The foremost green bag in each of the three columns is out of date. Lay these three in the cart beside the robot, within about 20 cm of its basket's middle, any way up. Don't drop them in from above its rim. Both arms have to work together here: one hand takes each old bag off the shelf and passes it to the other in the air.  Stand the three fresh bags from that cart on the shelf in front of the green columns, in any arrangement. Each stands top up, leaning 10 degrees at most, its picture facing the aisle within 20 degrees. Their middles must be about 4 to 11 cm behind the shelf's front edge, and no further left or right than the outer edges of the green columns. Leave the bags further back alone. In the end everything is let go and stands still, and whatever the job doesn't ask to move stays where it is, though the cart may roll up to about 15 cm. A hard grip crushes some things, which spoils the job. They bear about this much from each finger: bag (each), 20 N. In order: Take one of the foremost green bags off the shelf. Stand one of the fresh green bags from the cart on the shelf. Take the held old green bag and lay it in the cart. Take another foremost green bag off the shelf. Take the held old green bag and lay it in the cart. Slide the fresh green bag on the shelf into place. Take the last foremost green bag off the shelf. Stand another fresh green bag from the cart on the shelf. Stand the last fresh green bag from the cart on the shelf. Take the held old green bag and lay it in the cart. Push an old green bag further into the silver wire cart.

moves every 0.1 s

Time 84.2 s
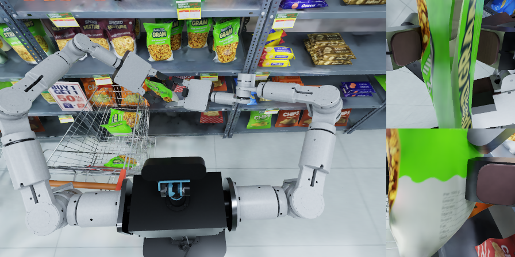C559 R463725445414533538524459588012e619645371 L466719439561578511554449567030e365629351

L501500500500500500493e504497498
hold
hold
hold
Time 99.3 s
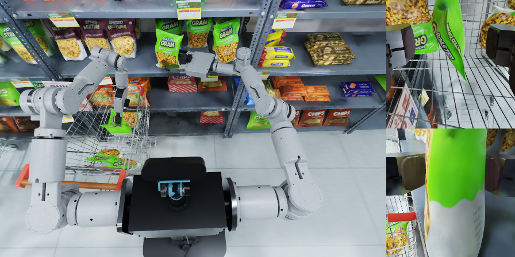C559 R462713497407513535535500594033e579673383 L394768431473596501492499400096e398635358

R500500500500500500505
hold
R500500500500500500506
hold
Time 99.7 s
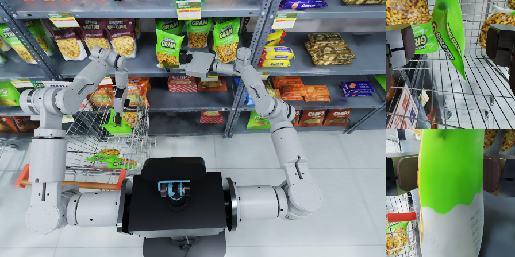C559 R462713497407513535535500594032e579673383 L394768431473596501492499400096e398635358

R500500500500500500508
hold
hold
R500500500500500500505
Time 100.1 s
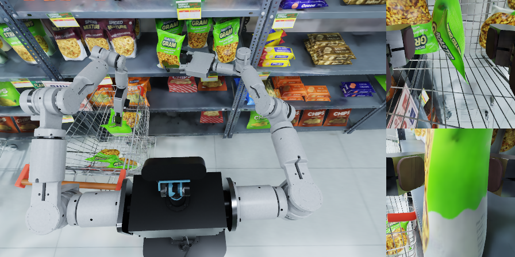C559 R462713497407513535535500594033e579673383 L394768431473596501492499400096e398635358

hold
R500500500500500500507
hold
R500500500500500500505
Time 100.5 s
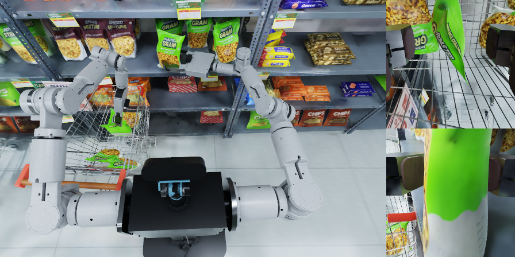C559 R462713497407513535535500594034e579673383 L394768431473596501492499400096e398635358

R500500500500500500505
hold
R500500500500500500507
hold
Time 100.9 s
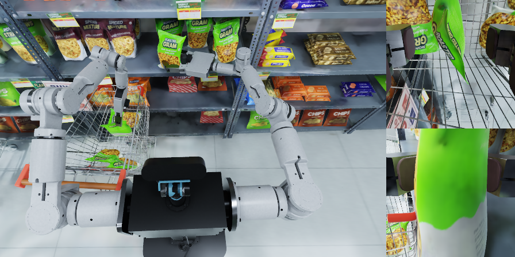C559 R462713497407513535535500594033e579673383 L394768431473596501492499400096e398635358

R500500500500500500507
hold
hold
R500500500500500500506
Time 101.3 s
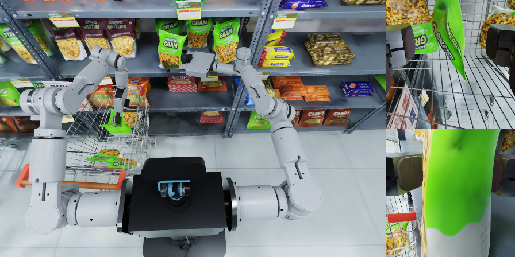C559 R462713497407513535535500594032e579673383 L394768431473596501492499400096e398635358

hold
R500501500500500500507
hold
hold
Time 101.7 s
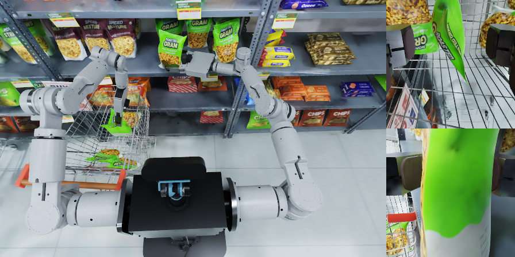C559 R462713497407513535535500594034e579673383 L394768431473596501492499400096e398635358

R500500500500500500505
hold
R500500500500500500507
hold
